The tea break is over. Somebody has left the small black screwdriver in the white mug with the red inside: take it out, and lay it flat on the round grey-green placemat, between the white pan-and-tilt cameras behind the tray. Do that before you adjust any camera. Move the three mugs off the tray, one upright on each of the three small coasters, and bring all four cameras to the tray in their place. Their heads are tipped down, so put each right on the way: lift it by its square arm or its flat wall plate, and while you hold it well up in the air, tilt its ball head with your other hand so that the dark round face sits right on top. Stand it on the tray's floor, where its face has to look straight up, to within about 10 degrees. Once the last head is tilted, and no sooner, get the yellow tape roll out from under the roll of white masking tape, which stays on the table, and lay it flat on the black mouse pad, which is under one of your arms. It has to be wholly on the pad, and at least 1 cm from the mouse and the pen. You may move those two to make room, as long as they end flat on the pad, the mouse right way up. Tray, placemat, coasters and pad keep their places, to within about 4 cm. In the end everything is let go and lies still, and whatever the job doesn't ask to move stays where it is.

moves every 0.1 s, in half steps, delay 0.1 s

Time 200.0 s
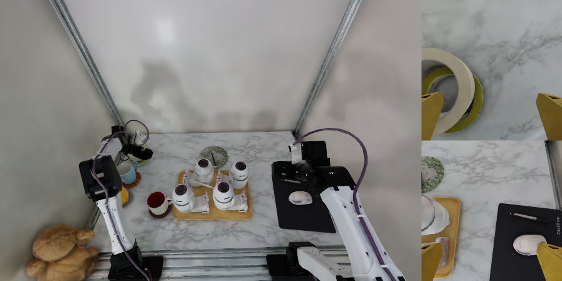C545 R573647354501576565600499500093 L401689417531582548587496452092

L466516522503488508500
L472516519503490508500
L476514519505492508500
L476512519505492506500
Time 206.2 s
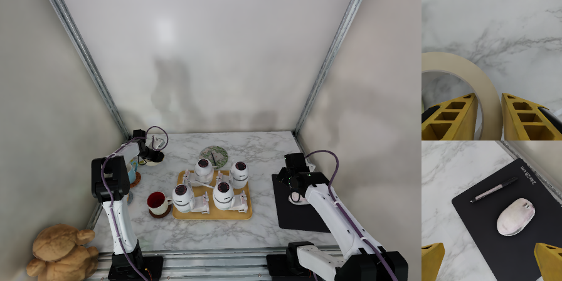C545 R587670350537581545576502435089 L422696412530585543588493454022

R554556498504564498500 L538474466517490506490
R556556496502566496500 L536478466517490506490
R558558494502566496500 L527490473517490506490
R555556492499564494500 L520498480517490506490
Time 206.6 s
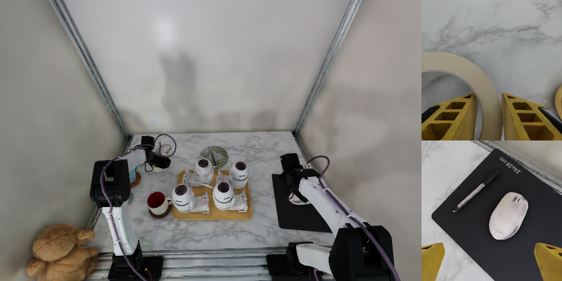C545 R592680350548582531553502415089 L433700403529585543588494453022

R545538493501548494500 L503488494517490506490
R544534493501544494500 L492484505517490506490
R542530493503542494500 L485482512517492504490
R542534493499542492500 L485488508515494504490
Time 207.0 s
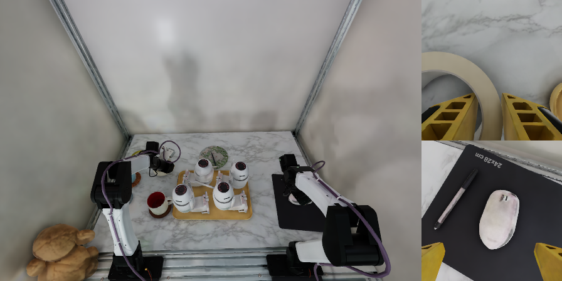C545 R597686349553583519532502405089 L436704401528585545589495455022

R534524496499532492500 L486488504511494505490
R532516498499528492500 L486488502509494505490
R530508501501526492500 L486490502507494505490
R532510500499524492500 L486492500507494505490
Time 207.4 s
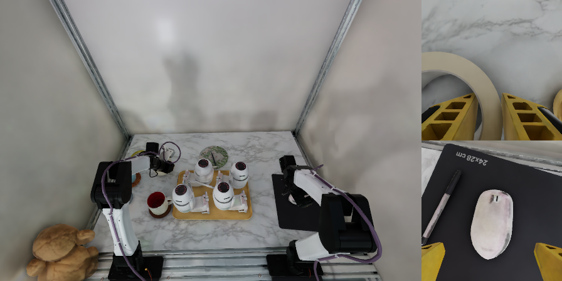C545 R600691348554583511519501402089 L436704402528583548589496455022

R530514499497522492500 L485496496505494506490
R530514497497522492500 L485498496505494506490
R528514499497522492500 L485498496505494506490
R528510499497520490500 L485498496505494506490
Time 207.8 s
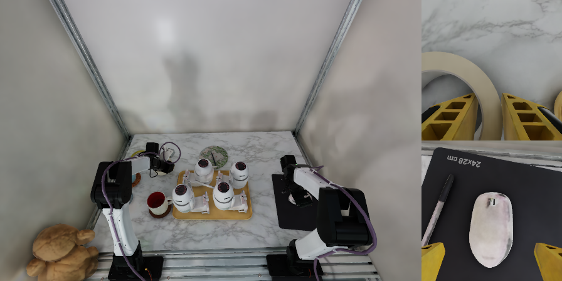C545 R601693349554584507510502401089 L436705402528583549589497455021

R526506497497516490500 L485498496503494506490
R522502498497510490500 L485498496503494506490
R520500498497508490500 L485496496503494506490
R520500498495506491500 L485496496503494506490
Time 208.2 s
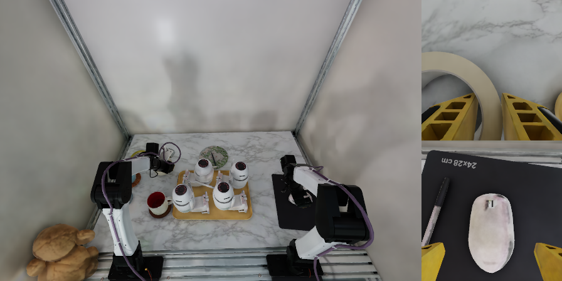C545 R602695349555584505505503400089 L436705402528583549589497455021

R520500496495506491500 L487494495502496504490
R520500496495506491500 L489494495
R516500496495506492500 L491494493
R512500497495504494500 L493494493
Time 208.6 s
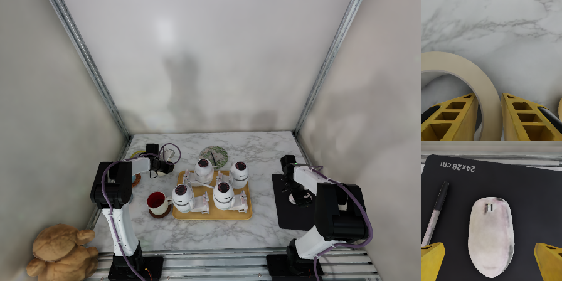C545 R604695349557582504503502400089 L436705402527582551590498456021

R506498497 L495494494
R501500494 L498494496
R499500494 L500494498
R499502492 L502494498
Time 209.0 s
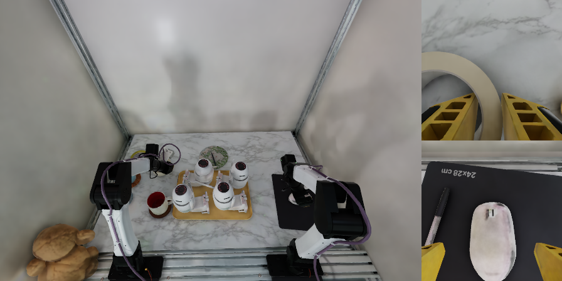C545 R605694349559581503502502400089 L435705402525582551590500457021

R497502492 L502494500
R497502494 L502494500
R497502494 L502494502
L502494504
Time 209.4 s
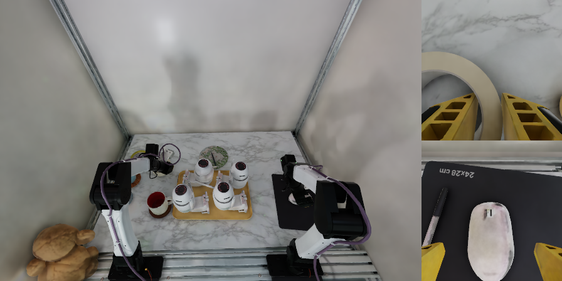C545 R605694349559581502502501400089 L435705401525583550590499457021

L502494504
L503494506
L503494506
L502496504502500500524
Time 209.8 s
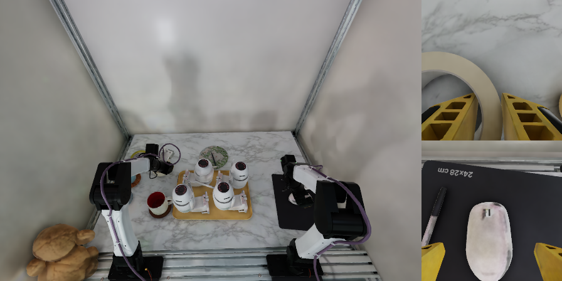C545 R605694348559581501502500400089 L435705401525583550590499457021

L502496504502500500524
L502496504502500500520
L502498504
hold
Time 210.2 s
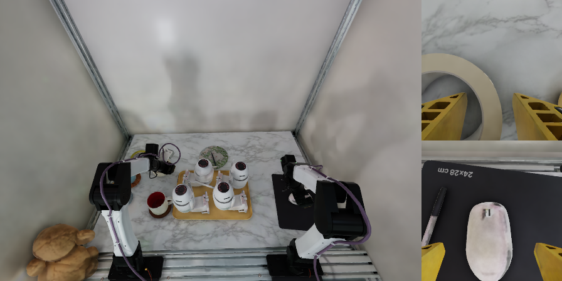C545 R605694348559581501502500400089 L435705401525583550590499457044

hold
R500524504 L498480500
R503546506 L498464496
R503546508 L500462496
R503546506 L499456494
R503538508 L499458494
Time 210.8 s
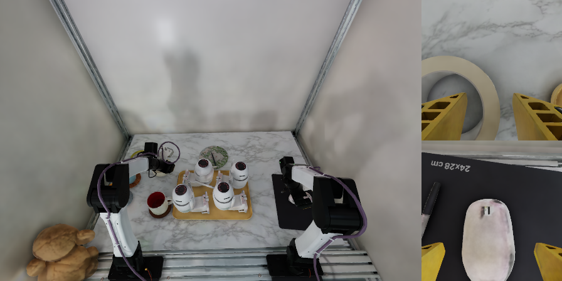C545 R605698348558581499502498400089 L435701401525582551590500457044

R503536508506500499500 L499464490
R502530504 L499474490
R504524504 L499480490
R506518503504500498500 L499484490
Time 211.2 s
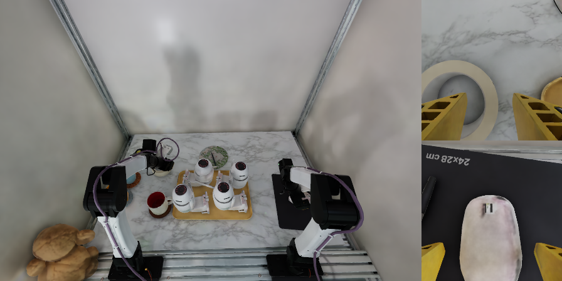C545 R605703349559581500502498400089 L435695401525582552590500457044

R508518501 L499482492
R510518497502500496500 L498476496
R512518497 L498474496
R514518496501500494500 L498474496
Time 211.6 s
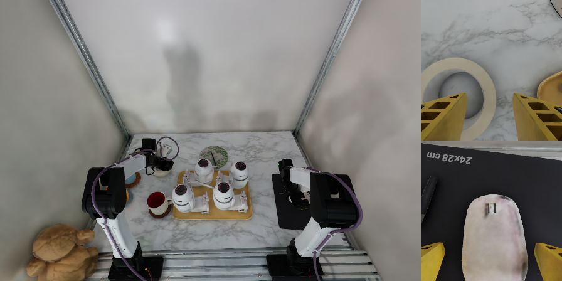C545 R605704350559581501502500400089 L435693399525582551590500457044

R514514496501500494500 L498482496
R512512497501500494500 L498488496
R510508497 L498494498
R508508497 L498496498
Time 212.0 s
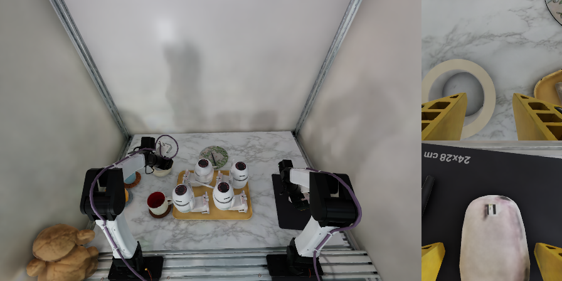C545 R606705350559581501501501400089 L435691399525582551590500457044

R508508495 L498494500
R507508493 L498494500
R508506495 L498494500
R506502499
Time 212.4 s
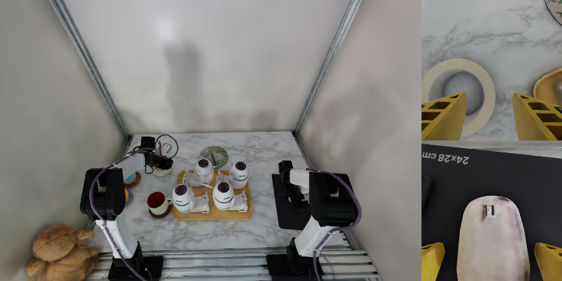C545 R606706349560580501501501400089 L435690399525583551590500457044

hold
hold
hold
hold
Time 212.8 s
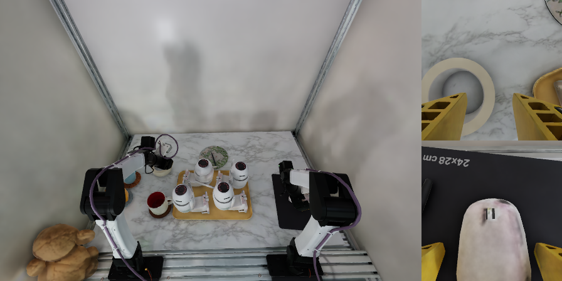C545 R607706350561579502501501400089 L435690399525583550590499457044

hold
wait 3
R500502498498500500460 L500500502500500500511
R500500498498500500460 L500500502500500500511
R500500498498500500460 L500500500500500500506
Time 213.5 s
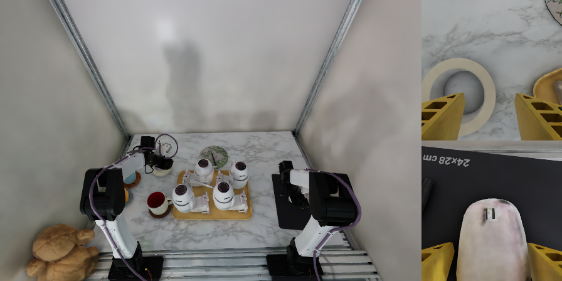C545 R607706350561579501501501400066 L435690399525583551590499457051

R498500500500500500460
R498500498500500500460 L500504498
R498500498500500500460 L500504498
R500476498 L489506507502486500500
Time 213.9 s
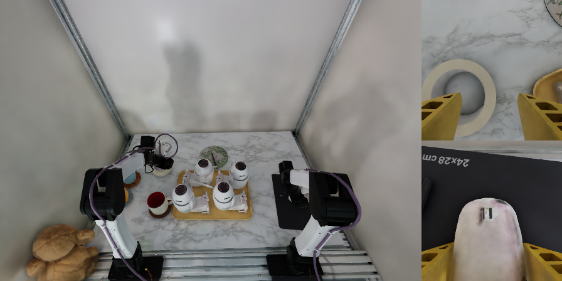C545 R607706350561579501502500400061 L435689399525583551590500457054

R500450500 L475508515504472502500
R499442492 L466508522506456501500
R499434490502500502490 L459510527508448503500
R500436486506500501490 L457514527509442505500
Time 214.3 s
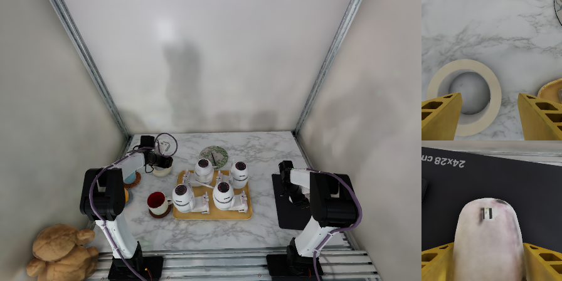C545 R607704348561579499502497400061 L432689401519582554594500467054

R502444482506500503490 L456518525509440505500
R501454476506500503490 L455520527509440505500
R500462468504498504490 L458526525509440505500
R498474460 L457532527509440505500
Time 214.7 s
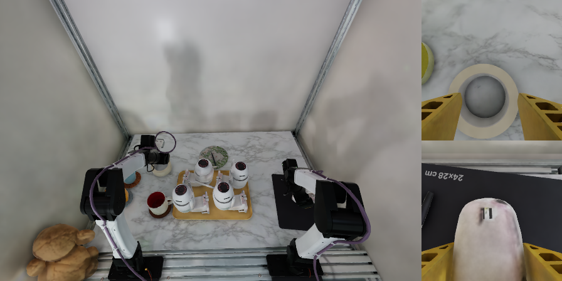C545 R608698345561579500501500400061 L426687405503579561600502492054

R497480456501498506490 L457538529507440505500
R496484460503498506490 L455544531507440505500
R496486462503496506490 L454542535507438505500
R494490462503496506490 L452532540509438505500
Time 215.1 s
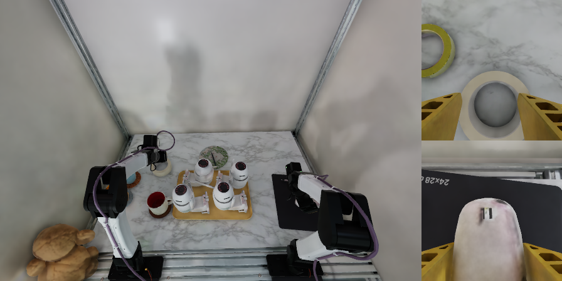C545 R609696338561579499500499400061 L420689408486577562598503519054

R494492462503496508490 L450528540511438507500
R494496464505496508490 L448532536509438507500
R494498466505496508490 L447542528505438508500
R494504468505496508490 L444550524501438508500
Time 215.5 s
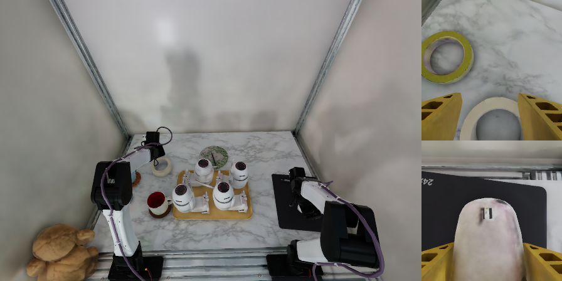C545 R609696332561580499501498400061 L413687415469572562590501544054

R495506474507496505490 L442554519499438508500
R494514481509496505490 L437556517499438508500
R495516491511496505490 L433558515497438508500
R497522506513498505490 L429560514497440508500
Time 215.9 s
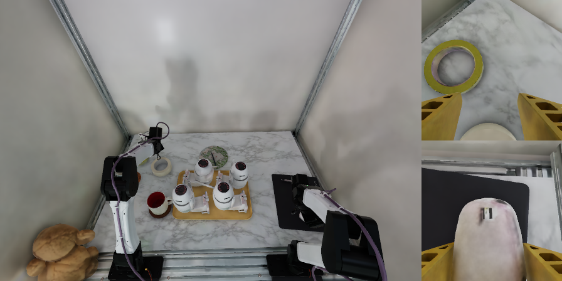C545 R609699324560580496501494400061 L407688423454569555575498566054

R498522518514498502490 L424562508495442509500
R497518525516498502490 L431562498491450509500
R496516523514498502490 L441564492489458511500
R496510523512498503490 L452564487487466509500
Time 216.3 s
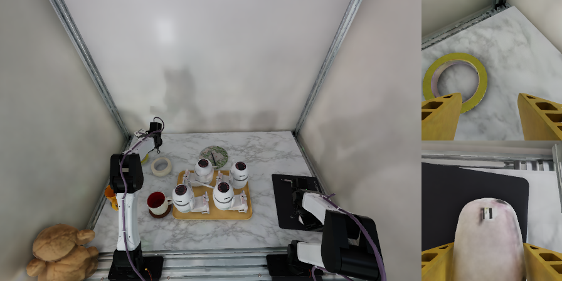C545 R609703323559580497501495400061 L398689429443567546558493581054

R496506523512498503490 L458564487485472510500
R496504521510498503490 L462562486485476510500
R496502519510498503490 L464562486485478512500
R494502517509498505490 L468562483485480512500
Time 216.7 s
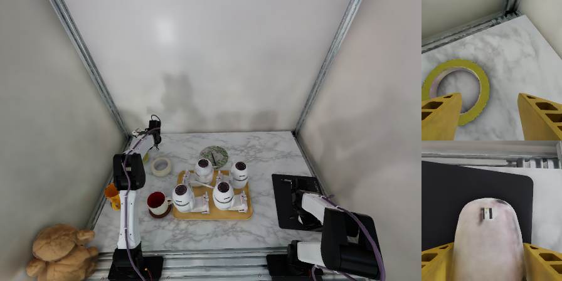C545 R609704323560580498501496400061 L394690431438567541549492587054

R494502517508498503490 L470564485485482510500
R494504515508498503490 L470564485485482510500
R495504513508498503490 L470562485485482510500
R497504508506498503490 L476562481483486510500
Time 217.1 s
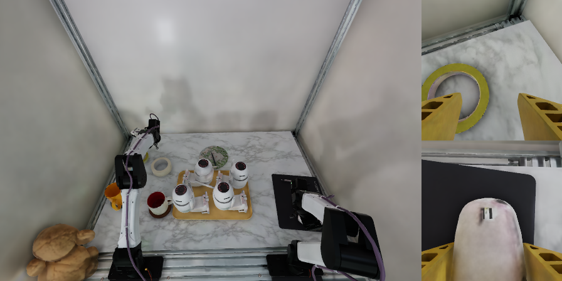C545 R609705324559580499501498400061 L392690433436567538545491589054

R497500508 L481562476483488510500
R497498508 L485562475483490510500
R497498508 L485560477483492512500
R497498508 L486560479483492512500
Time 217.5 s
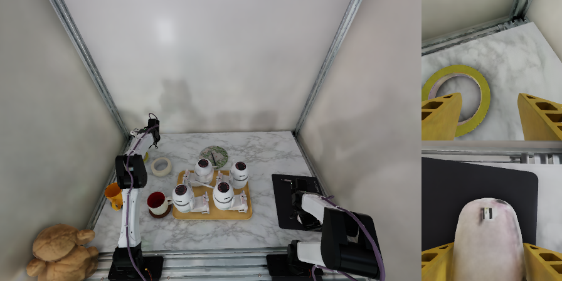C545 R609705324559581500502498400061 L391691433435567536543492590054

R499498508 L488554481485494510500
R499496506 L492538487489496507500
R500496504 L497514494496498504500
R500496502
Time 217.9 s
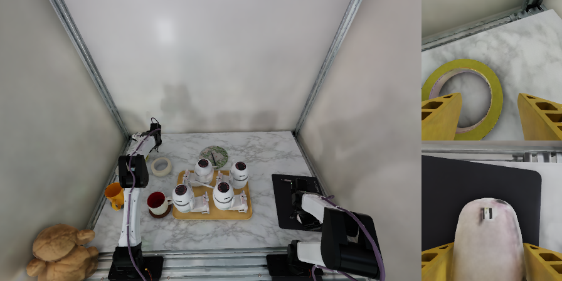C545 R608705325558581501502499400061 L389698430432567530540500592054

R500496502 L500494502
R500496502 L502496502
L504498502
L502498502
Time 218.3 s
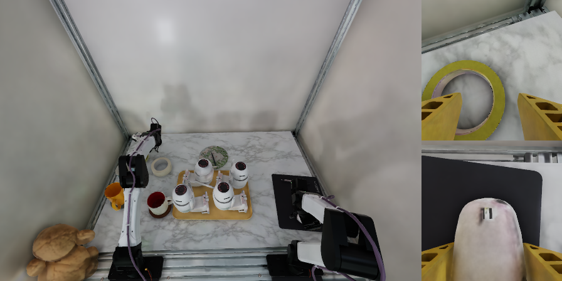C545 R608705325558581501503500400061 L388698430431566529540501592054

L502498502
L502496502
L502494504
L502494504
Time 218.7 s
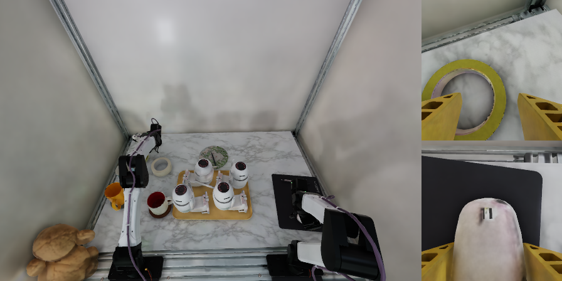C545 R608705325558581502503500400061 L388699430431566529540501592054

L502492504
L502492504
L502492502
L502492502
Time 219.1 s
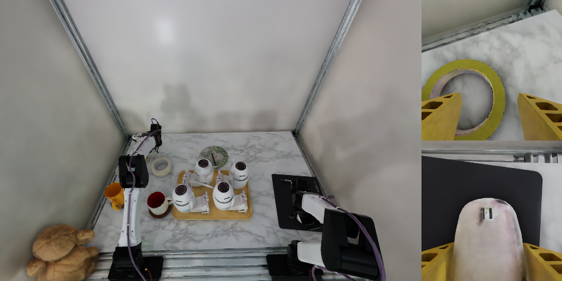C545 R608705325558581502503500400061 L388699430431566529540501592054

R500500502500500500528 L502492502
R500500500500500500528 L500492502
R500500500500502500525 L500492500
L500492502
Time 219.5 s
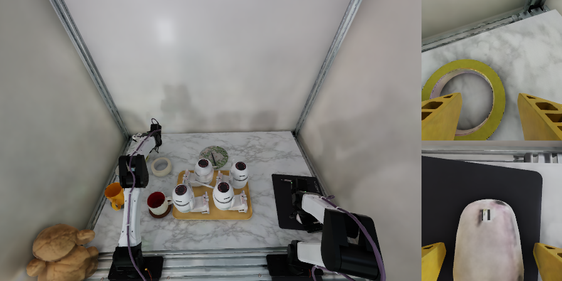C545 R608705325558581502503500400087 L388699430431566529540501592054

L502492502
L502492502
L502494502
R494476499 L505500506502502496500
R488458497 L507506509501502494500
R485444494 L509512513501502492500
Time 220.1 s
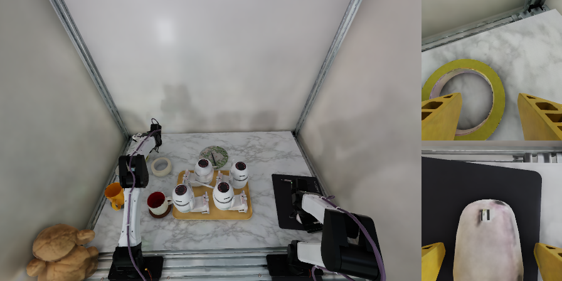C545 R608704325558581502502501400088 L389699430431566530540501592054

R485446490 L502518516502500498500
R486460479492500501500 L494532515
R487470475488500501500 L489554507492498505500
R490474479490500499500 L489570505491498505500
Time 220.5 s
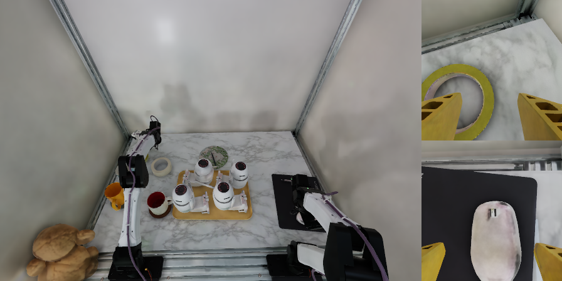C545 R606696326558581505502504400088 L389695433433566534541495591054

R490476483492500499500 L484578502489496507500
R492476485494500499500 L482576500487496508500
R494476487494500499500 L480566502491494509500
R495474489494500499500 L478560500491494509500
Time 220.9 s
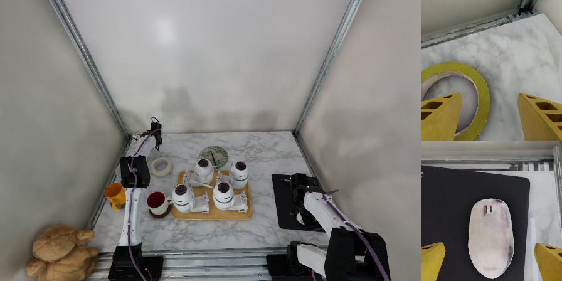C545 R605694325557582503502503400088 L389699434432566533540496591054

R495478491494500499500 L477558492489494509500
R497484490494500497500 L479556490489496509500
R499488490494500497500 L480556486487496508500
R499490490496498496500 L481554488487496508500
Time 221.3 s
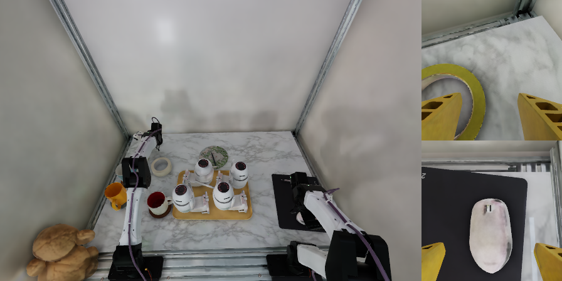C545 R604692325557582503501502400088 L388700436431564534540495592054

R501490492 L483556488487496508500
R501490492 L483556488487496508500
R503492494 L484552486487498506500
R504494496 L489534489490498503500
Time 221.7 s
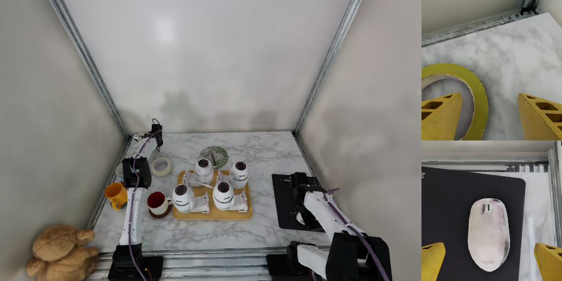C545 R604691324557582502502502400088 L387704435429564531539498592054

R502494498 L496510496
hold
L504496500
L504498498
